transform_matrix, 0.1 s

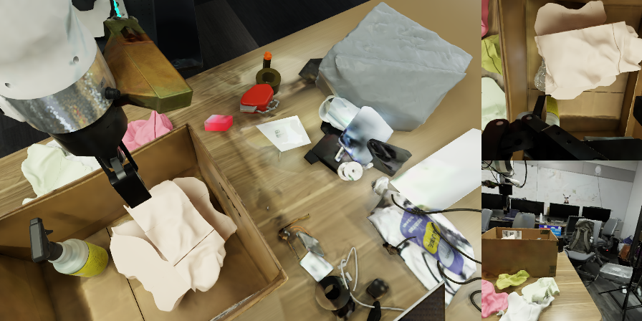R 724 193 393, 3 1 -100, 91 42 3, 84. Camera 931 320 797, -45 8 -89, 17 99 0
matrix: -0.418 0.908 0.030 0.724 0.908 0.418 0.011 0.193 -0.002 0.032 -0.999 0.393; gripper: 0.084

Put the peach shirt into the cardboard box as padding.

done
